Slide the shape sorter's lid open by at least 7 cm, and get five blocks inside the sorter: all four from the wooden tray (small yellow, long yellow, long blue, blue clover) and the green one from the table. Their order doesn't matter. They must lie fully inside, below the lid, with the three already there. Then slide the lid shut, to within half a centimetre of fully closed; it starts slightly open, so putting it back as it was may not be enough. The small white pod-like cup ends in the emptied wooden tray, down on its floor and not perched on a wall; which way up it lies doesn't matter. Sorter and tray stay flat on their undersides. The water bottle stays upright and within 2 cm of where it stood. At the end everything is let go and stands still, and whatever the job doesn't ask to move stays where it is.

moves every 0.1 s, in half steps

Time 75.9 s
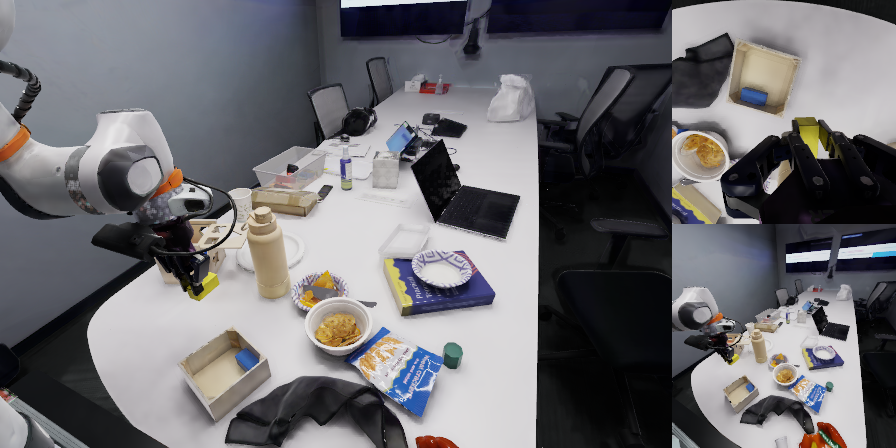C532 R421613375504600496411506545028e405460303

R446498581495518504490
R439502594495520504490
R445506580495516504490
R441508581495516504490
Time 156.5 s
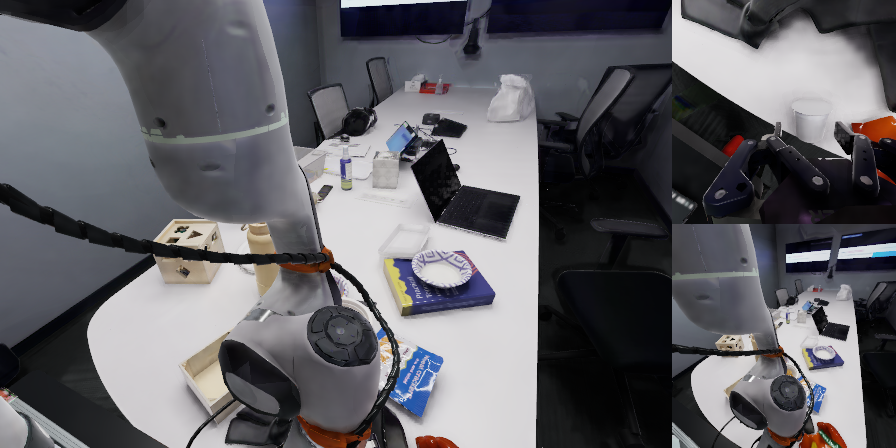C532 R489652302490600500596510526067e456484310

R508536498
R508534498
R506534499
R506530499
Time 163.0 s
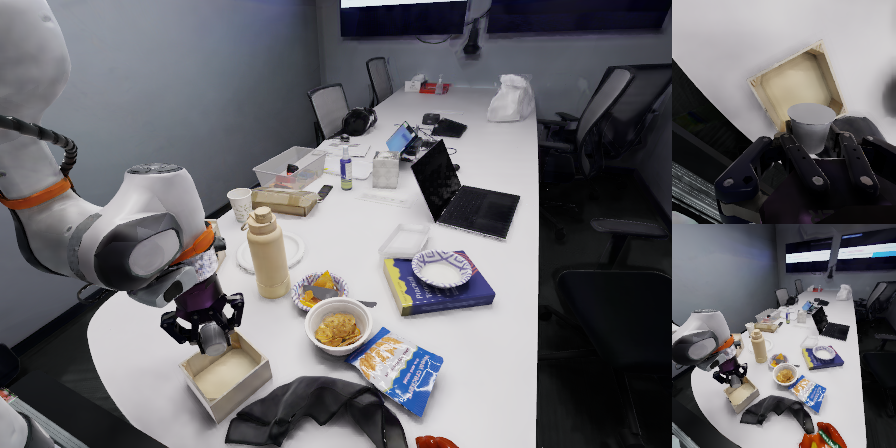C532 R436628351500600497594501534043e413463309

R490582536505500497490
R498596528504500500490
R505600520
R510596517
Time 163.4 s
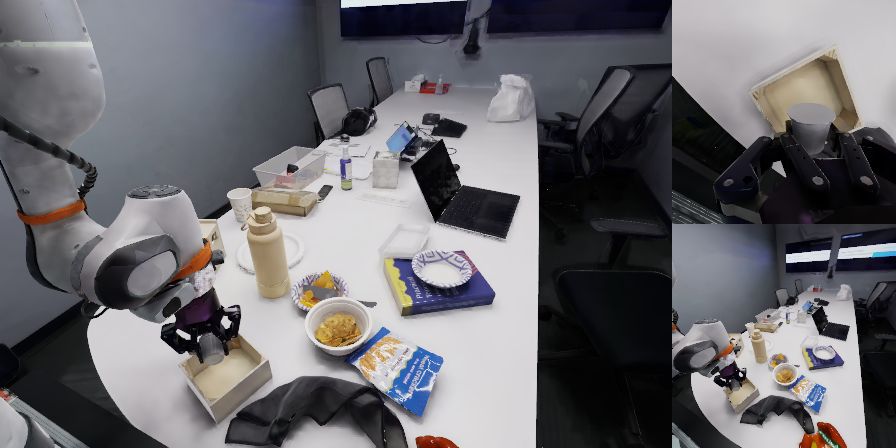C532 R433637351500600498594500533043e417469323

R512588521
R511580523505496502490
R508560525507496501490
R508554525507496501490
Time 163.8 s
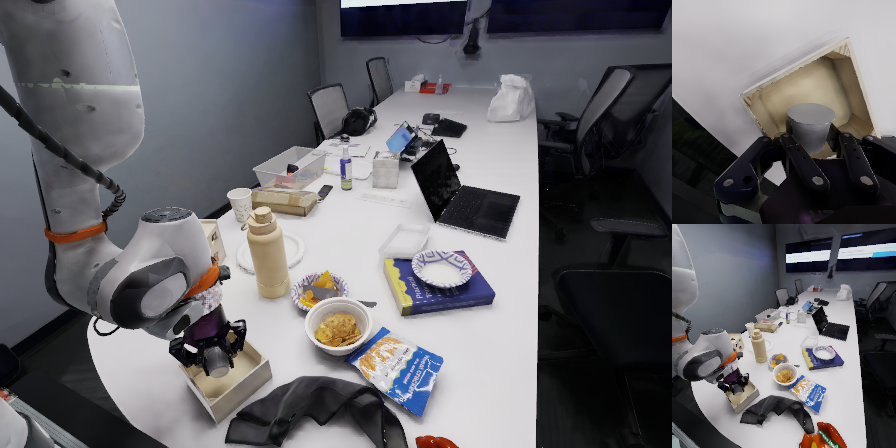C532 R434646351500600497594501533043e423477333

R507548523506498499490
R505544524506496499490
R504538522506496499490
R502536523504498500490
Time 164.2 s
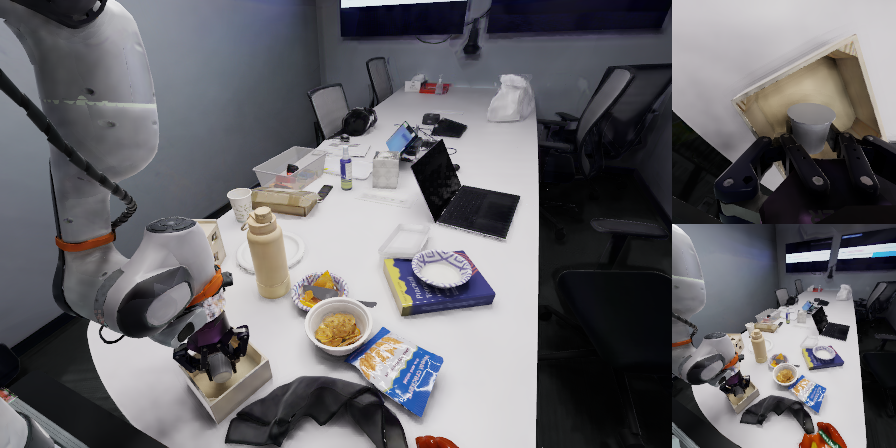C532 R435650351500600497594501533043e425481337

R502534523504498500490
R502534523506498499490
R502536523506498499490
R501536521507498501490
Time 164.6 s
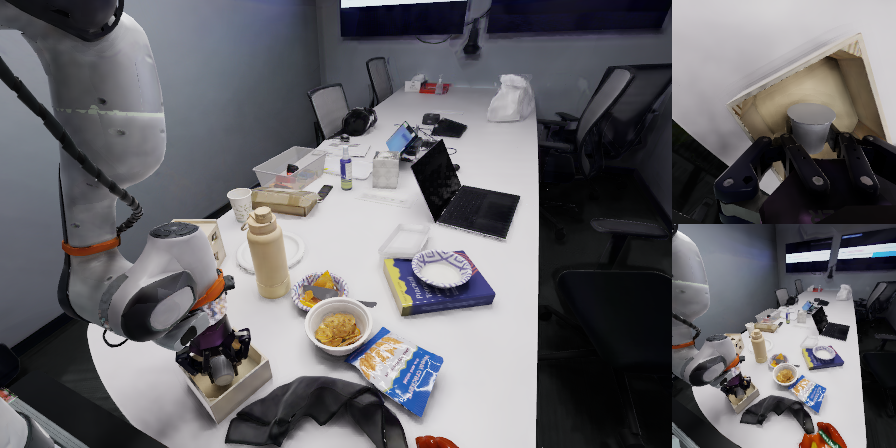C532 R435653352500600497594501533043e426484340

R501530520507496501490
R501524521507498501490
R501518521506498499490
R501516521506498499490
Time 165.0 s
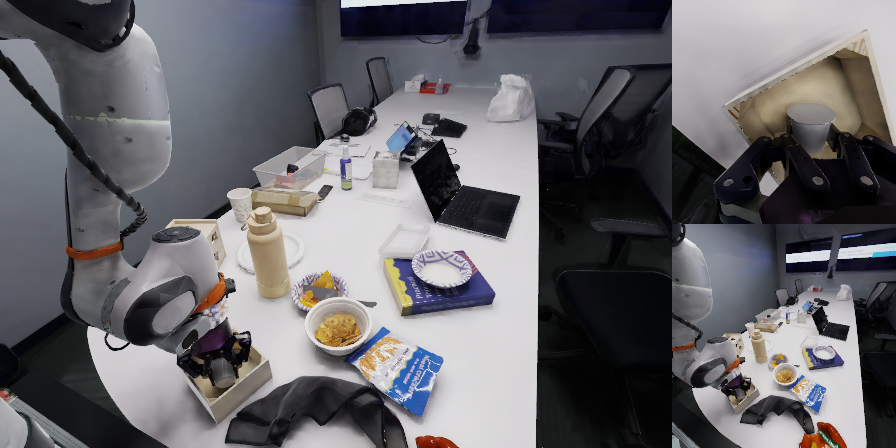C532 R435654352500600497594501533043e427486341

R501514521506496499490
R501514520507496501490
R499514516
R503512510
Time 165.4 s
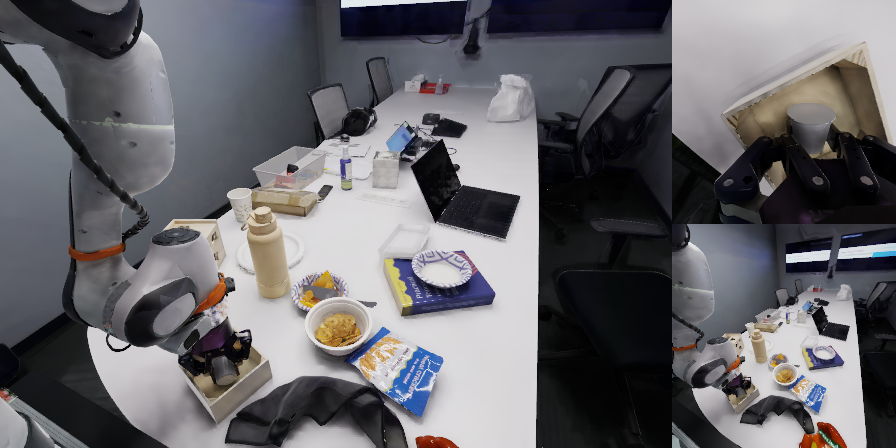C532 R435656354500600500594500534043e428487342

R502508504
R501502502
hold
R498496501
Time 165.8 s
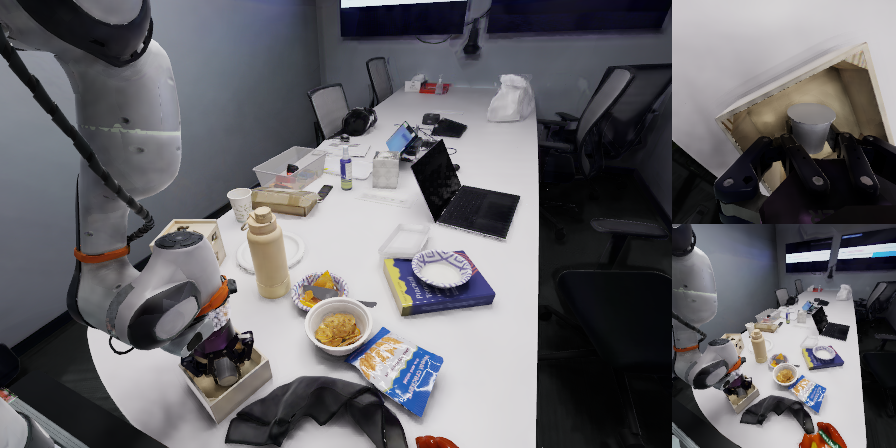C532 R435657354500600501594500535043e430489343

R500494500
R500494500
R500494500
R500494500
R500494500
R500494500
R499496498
R499496498
R498496496
R498498496
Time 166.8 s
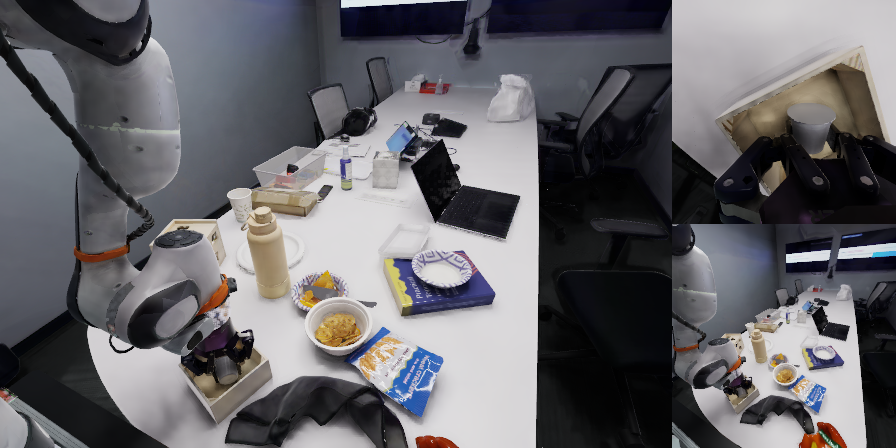C532 R435656355500600501594500535043e429488343

R497498495
R498500496
hold
hold
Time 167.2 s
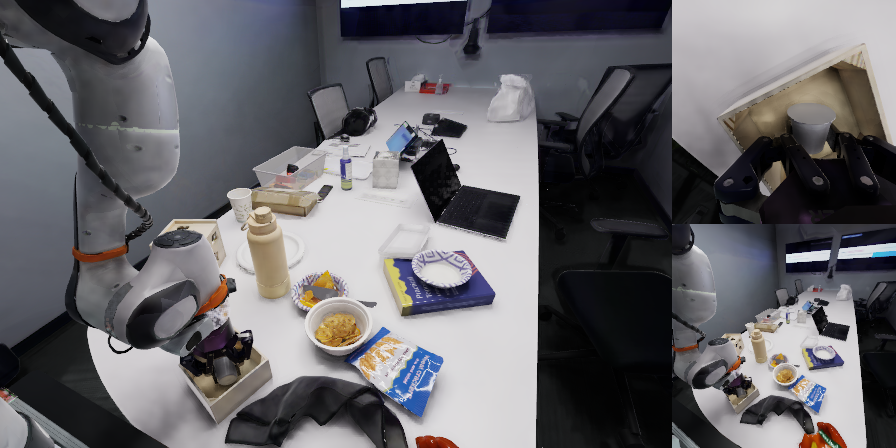C532 R435656354500600501594500535043e429488342

hold
hold
R500500500497500499517
R500500500497500499517
R500500500497500499517
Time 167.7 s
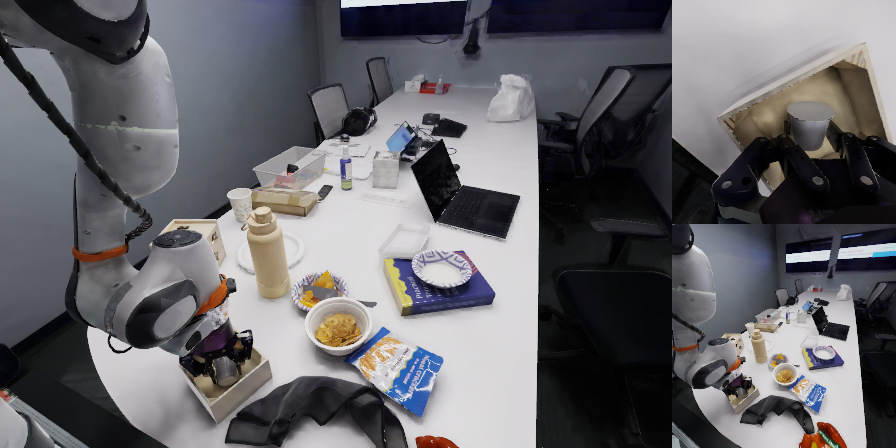C532 R435656354500600500594500534052e429488343

R500500500500500500512
hold
hold
hold
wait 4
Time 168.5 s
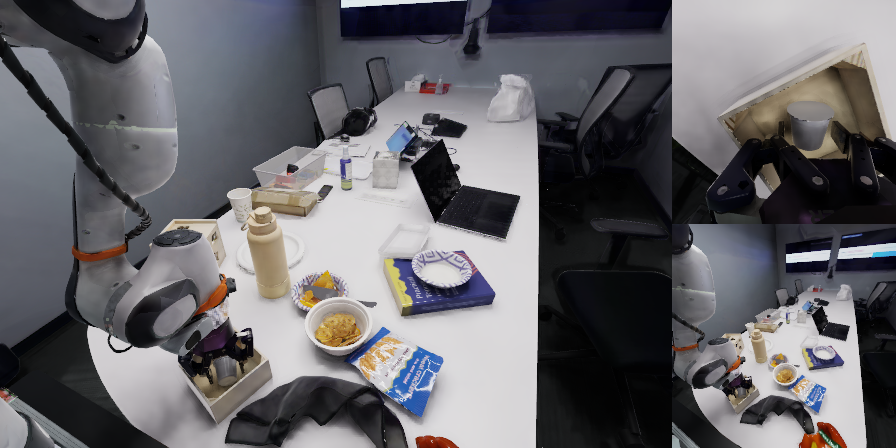C532 R435656354500600500594500534060e428487342

hold
R497478495496500502500
R494454487495500503500
R494412487
R496378491
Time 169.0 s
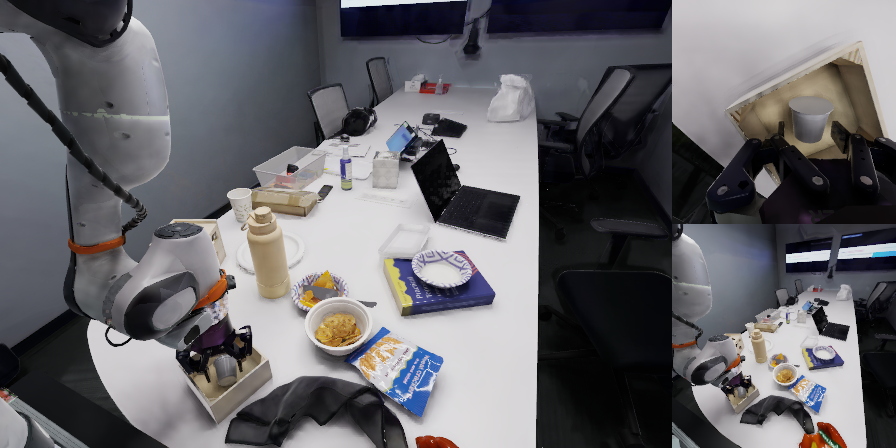C532 R434652353499600497594502534060e426482337

R499356503
R503346510505498497500
R502364513505498497500
R496388511507498497500
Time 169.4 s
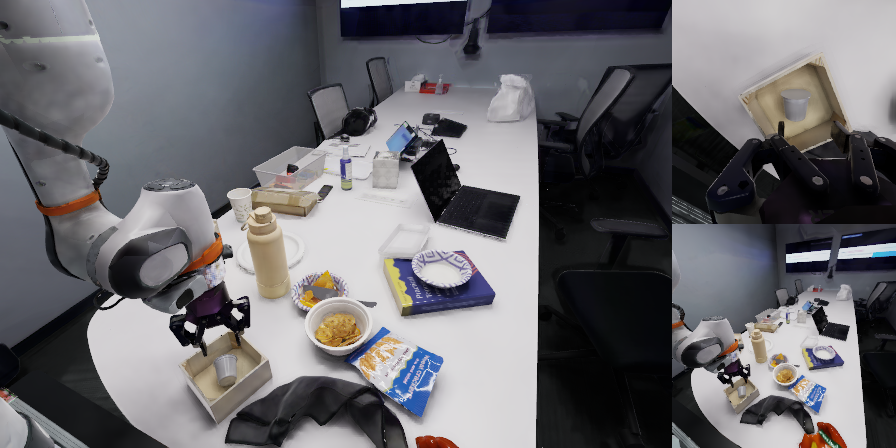C532 R437633355500600498594501534060e417467319

R490428503
R488462499
R489484496
R492496497
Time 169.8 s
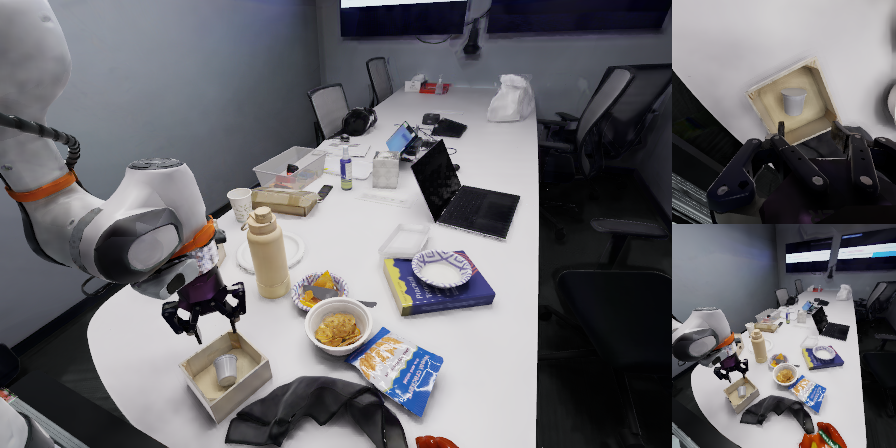C532 R436626355500600501594500535060e413462309

R494500501
R495500503
R495498503
hold
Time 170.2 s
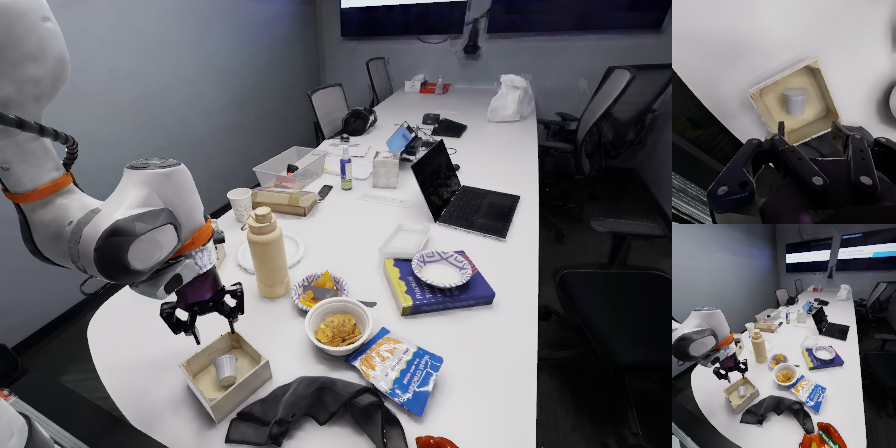C532 R435626355500600500594500535060e412462309

hold
hold
hold
hold
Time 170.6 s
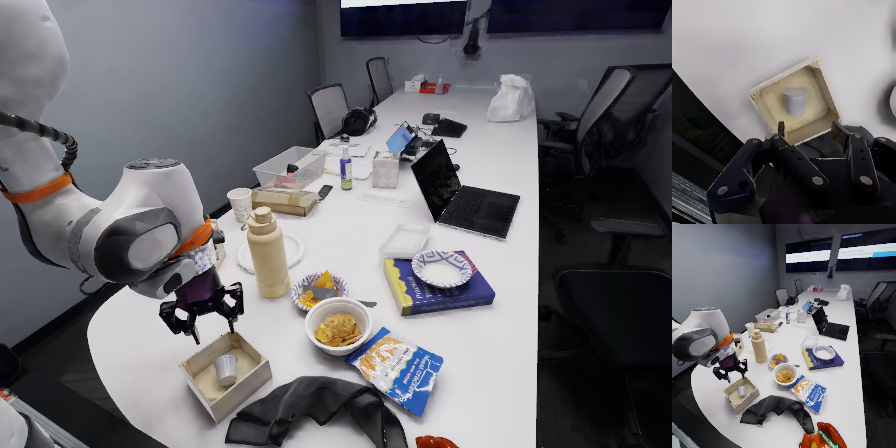C532 R435626355500600500594500534060e412462308

hold
hold
hold
hold
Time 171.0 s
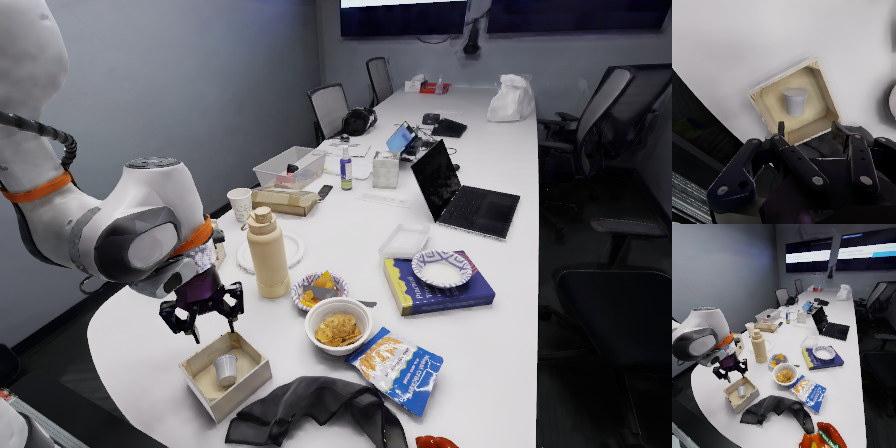C532 R435626355500600500594500534060e412462308

hold
hold
hold
hold
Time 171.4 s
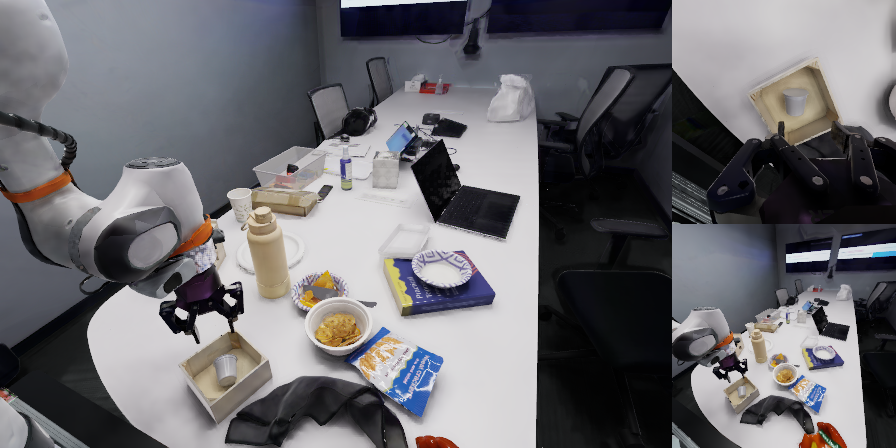C532 R435626355500600500594500534060e412462308

hold
hold
hold
hold
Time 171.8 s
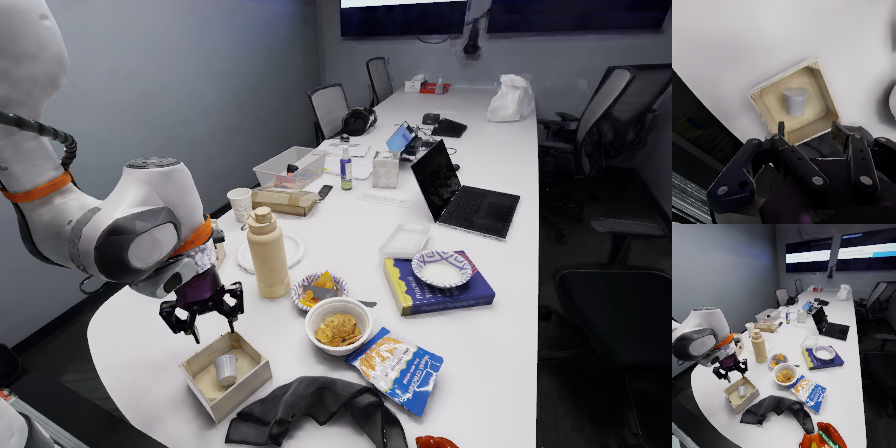C532 R435626355500600500594500534060e412462308

done
